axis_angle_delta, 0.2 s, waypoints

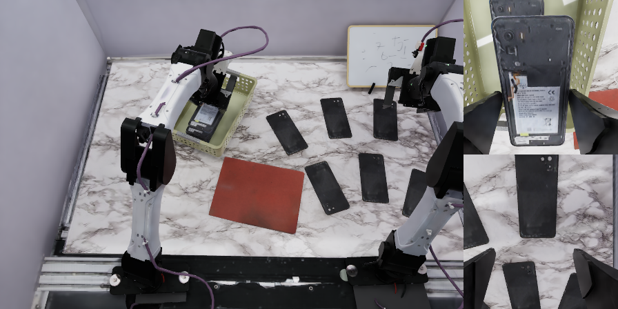R 432 -418 137, 50 -12 -86, -23 -97 1, 92. L 467 137 135, 38 -16 -91, -39 -92 -1, 75. Camera -155 76 940, 49 0 -87, -3 -100 -2

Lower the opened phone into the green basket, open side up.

right position: -0.1 0.0 -0.6; rotation: 0.38 0.93 0.01 0.7; gripper: 9.2
left position: 1.8 0.9 1.4; rotation: -0.39 -0.72 -0.58 2.7; gripper: 6.2
